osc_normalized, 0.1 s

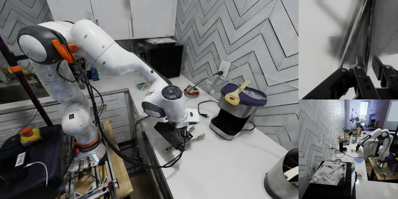R 454 -261 31, 32 5 -95, -17 99 0, 22. Camera 115 -564 573, 36 74 -57, 89 -45 -2

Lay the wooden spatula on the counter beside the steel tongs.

[-0.013, -0.003, 0.065, 0.000, 0.000, 0.000, 0.48]
